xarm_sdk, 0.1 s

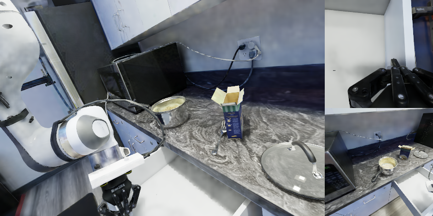R 259 -11 -60, -17 -44 -88, -98 3 18, 0. Camera 270 -377 356, 46 81 -36, 77 -57 -30
arm.set_servo_cartesian([258.7, -10.9, -60.4, 168.6, -25.8, -86.6])
arm.set_gripper_position(0)

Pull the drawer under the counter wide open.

arm.set_servo_cartesian([251.1, -10.3, -55.0, 169.1, -25.4, -87.2])
